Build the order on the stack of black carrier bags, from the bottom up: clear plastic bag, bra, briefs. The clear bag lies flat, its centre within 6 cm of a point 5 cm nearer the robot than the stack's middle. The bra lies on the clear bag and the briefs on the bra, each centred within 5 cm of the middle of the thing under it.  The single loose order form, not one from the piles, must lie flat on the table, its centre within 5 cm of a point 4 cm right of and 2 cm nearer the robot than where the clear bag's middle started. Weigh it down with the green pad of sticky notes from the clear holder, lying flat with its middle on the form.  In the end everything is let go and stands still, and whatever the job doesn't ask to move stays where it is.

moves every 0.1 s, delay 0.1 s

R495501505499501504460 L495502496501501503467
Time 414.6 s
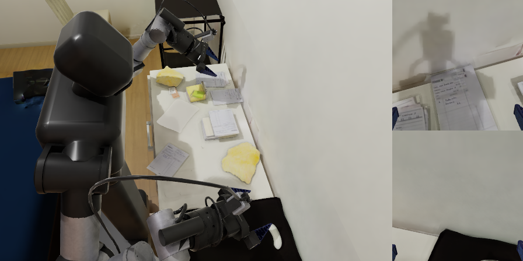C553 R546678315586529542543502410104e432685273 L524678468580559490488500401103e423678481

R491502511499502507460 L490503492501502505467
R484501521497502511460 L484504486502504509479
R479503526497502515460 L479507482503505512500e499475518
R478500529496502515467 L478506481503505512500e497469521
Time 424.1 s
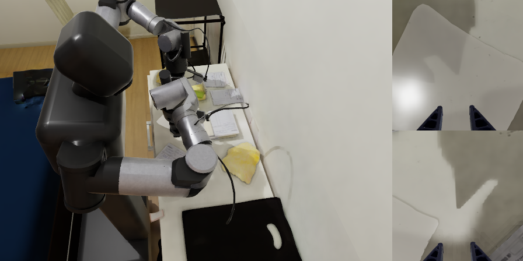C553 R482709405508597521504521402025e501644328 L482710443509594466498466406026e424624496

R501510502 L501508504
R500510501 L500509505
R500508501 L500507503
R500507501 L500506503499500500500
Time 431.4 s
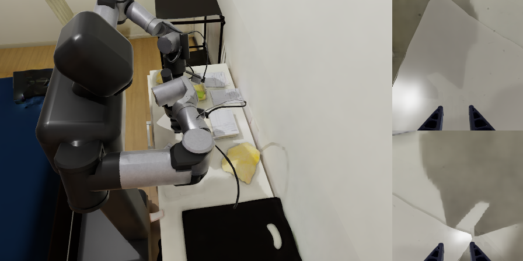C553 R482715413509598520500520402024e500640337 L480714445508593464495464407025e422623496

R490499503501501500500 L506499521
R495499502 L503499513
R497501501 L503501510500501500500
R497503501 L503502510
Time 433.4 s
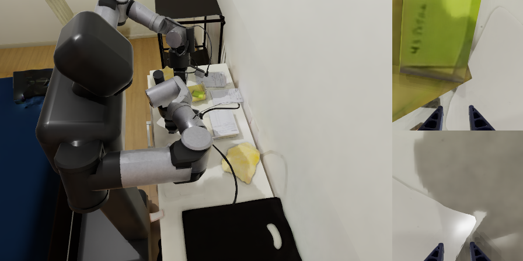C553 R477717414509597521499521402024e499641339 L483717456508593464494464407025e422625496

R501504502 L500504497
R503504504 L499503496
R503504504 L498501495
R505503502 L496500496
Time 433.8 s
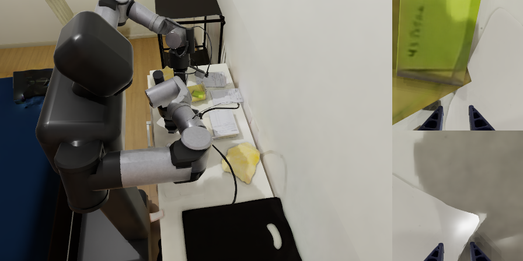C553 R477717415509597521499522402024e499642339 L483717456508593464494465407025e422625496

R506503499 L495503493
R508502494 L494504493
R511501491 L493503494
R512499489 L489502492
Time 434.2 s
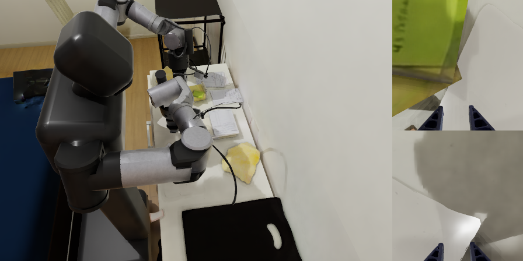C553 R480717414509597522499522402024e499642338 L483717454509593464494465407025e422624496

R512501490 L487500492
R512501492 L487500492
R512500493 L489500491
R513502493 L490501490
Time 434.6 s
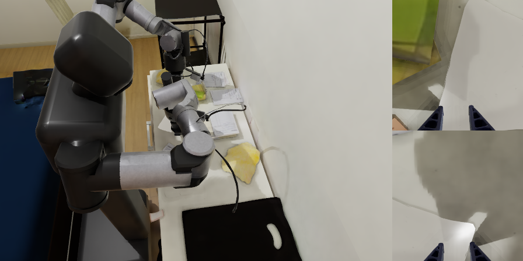C553 R484717411509597521499521402024e500641334 L478717451508593464494464407025e420621496

R512502493 L491503489
R512501493 L491504488
R512503493 L489503488
R510503495 L488502490
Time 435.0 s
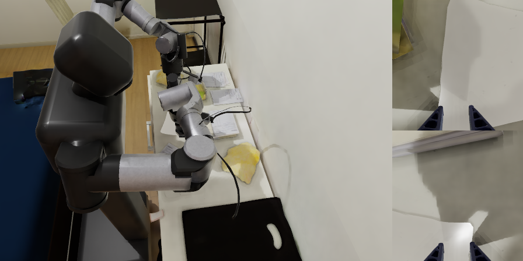C553 R488717410509597522500522402024e501641331 L476717447509593464493465407025e420620496

R509503495 L487503490
R505501493 L492502494
R501500491 L496504499
R492500492 L505503501
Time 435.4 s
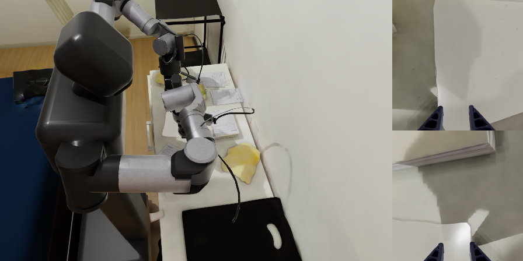C553 R489717408509597521499522402024e501641330 L475717445508593464494465407024e420620496

R487500495 L510500502
R489502498 L511497503
R491502499 L516498503e508516502
R491502499 L517498501
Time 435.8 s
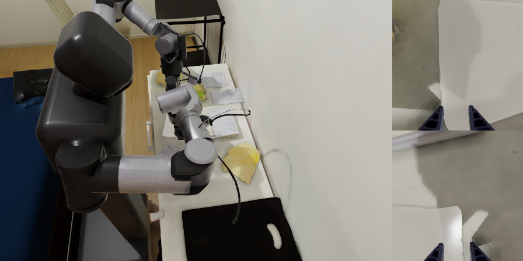C553 R486717407510597522498522402024e501641330 L477716446507593464494464407024e421622496

R491504499 L510502499
R492503499 L508503498
R491501498 L508503498
R492499497 L506504499
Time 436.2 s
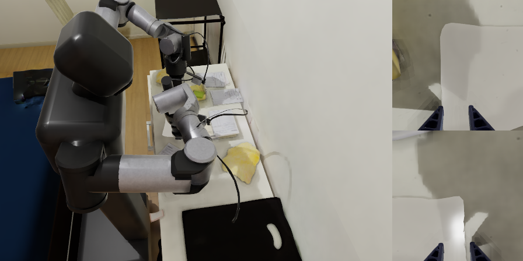C553 R483717407510597522499522402024e501641330 L480717445507593464494464407024e423627496

R494499497 L508504499e507510500
R495501499 L508504497
R495503500 L507505499e507509500
R498502500 L505502499
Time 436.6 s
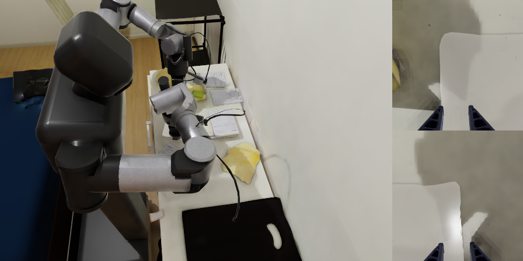C553 R481717407509597521499522402024e501641331 L482716445508593464494464407024e424628496

R500500500 L500500500
L500500500
L498504500
L497501501
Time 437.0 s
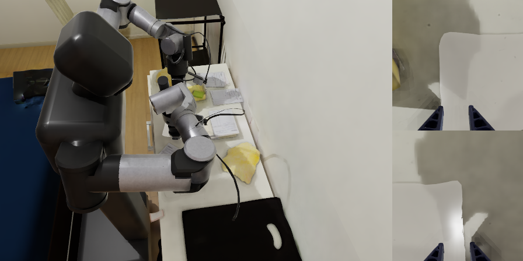C553 R481717407509597521499522402024e501641331 L482717445508593464494464407024e423628496

L497500501e499498500
hold
hold
R500500501 L499500499
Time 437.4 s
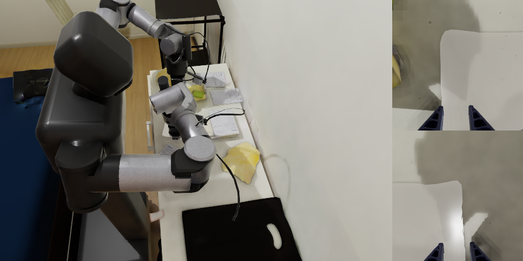C553 R481717407509597521499521402024e501641332 L481717445508593464494464407024e423627496

R500500502
R500500503 L500500499
R499500503 L500500498
R499500503 L500500498
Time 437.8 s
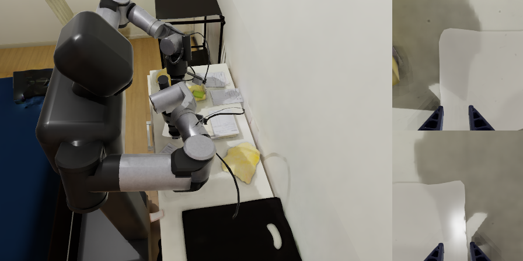C553 R481717408509597521499521402024e500641332 L481717445508593464494464407024e423627496

R500500503 L500500497
R500500504 L500500497
R500500504 L500500497
R500499503 L501500497
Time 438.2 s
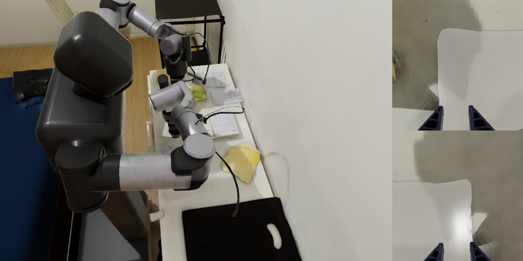C553 R481717409509597521499521402025e500641333 L481717445508593464494465407024e423628496

R500499503 L501500497
R500499503 L500499497
R500498503 L500498497
R500494502 L501495497
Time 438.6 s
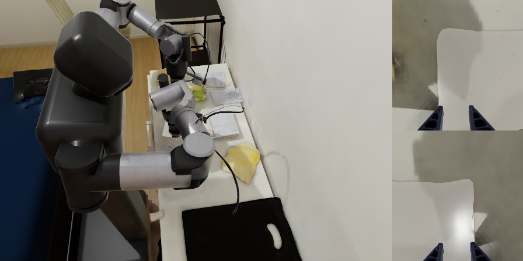C553 R481717409509598520499520402025e500641334 L481717445508593465494465407025e423627496

R500491502 L501492497
R500493503 L502493498
R501496503 L502496498
R501497503 L502498498
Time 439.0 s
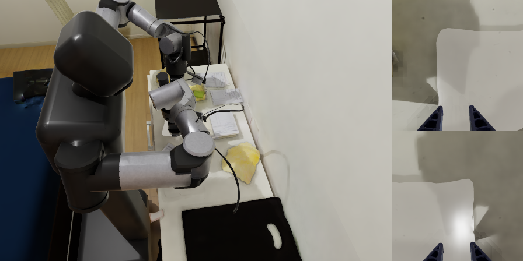C553 R481716409509598520499520402025e500640334 L480715444507593464494465407025e423626496

R501497503 L502498498
R501497502 L502498498
R501497503 L501498498
R500498503 L501499498
R500499502
R500499502
R500499502
R500497502503500500500 L500498498497500500500
R500496502505500500500 L500497497495500500500
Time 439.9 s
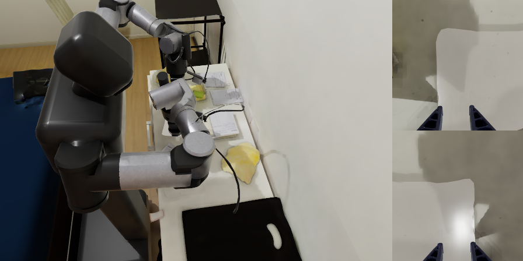C553 R481715409509597521499521402026e500640333 L481714444508593463494463407026e423626496

R501493502506500500500 L501494496495500500500
R501490501505500500500 L501492495494500500500
R503487498505500500500 L503489492494500500500
R503485496506500500500 L504488490494499501500
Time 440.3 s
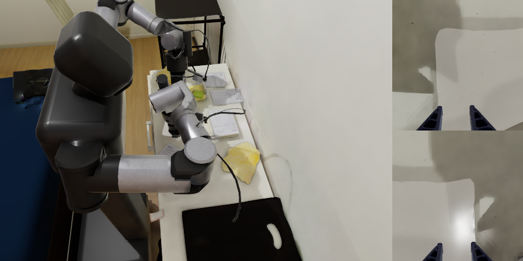C553 R482712407510596527499527404026e501639326 L482711442508589456494456410026e422625496

R505482491506500500500 L506485485494500500500
R506481487506500500500 L507483481494500500500
R509482481504500500500 L509483475496500500500
R510485477 L511485471
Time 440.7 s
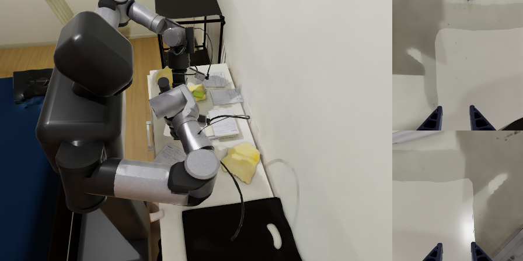C553 R485706401510594531498532405026e502637317 L484705436507587451495451413026e425627496

R511486475 L512486469499502498500
R511486475e496499468 L512486469
R511487474e494500468 L511488468
R511489473 L511489467498501499500
